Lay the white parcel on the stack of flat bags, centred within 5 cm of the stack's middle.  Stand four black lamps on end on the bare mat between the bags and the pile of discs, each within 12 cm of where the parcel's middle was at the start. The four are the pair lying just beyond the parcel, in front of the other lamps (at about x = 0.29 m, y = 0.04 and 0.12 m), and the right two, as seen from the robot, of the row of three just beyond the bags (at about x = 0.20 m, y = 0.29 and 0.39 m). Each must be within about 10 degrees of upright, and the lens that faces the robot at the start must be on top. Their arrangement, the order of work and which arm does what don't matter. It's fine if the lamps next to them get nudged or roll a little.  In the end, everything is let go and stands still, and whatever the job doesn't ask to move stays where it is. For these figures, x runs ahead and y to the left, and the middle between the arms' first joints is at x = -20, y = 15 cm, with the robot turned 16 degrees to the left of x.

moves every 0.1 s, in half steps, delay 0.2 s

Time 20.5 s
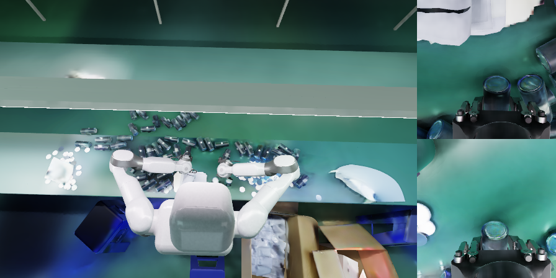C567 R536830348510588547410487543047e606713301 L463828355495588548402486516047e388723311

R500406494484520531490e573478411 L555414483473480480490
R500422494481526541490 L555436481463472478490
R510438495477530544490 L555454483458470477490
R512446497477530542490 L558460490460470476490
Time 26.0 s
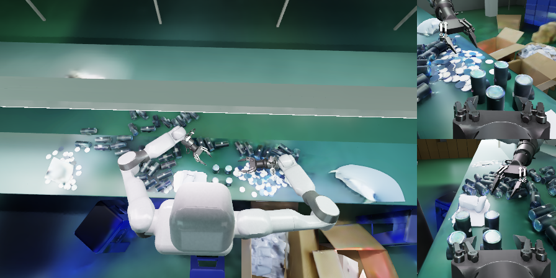C567 R555795326412547501501500600070e631708249 L507798334572547449442500418069e395738310

hold
hold
hold
hold
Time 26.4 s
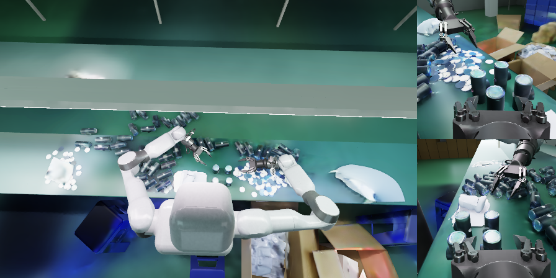C567 R555795326412548501502500600070e631708249 L507798334572547449442500418069e395738310

hold
hold
hold
hold
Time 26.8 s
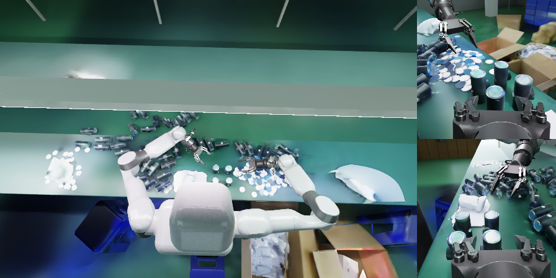C567 R555795326412548501502500600070e631708249 L507798334572547449442500418069e395738310

done
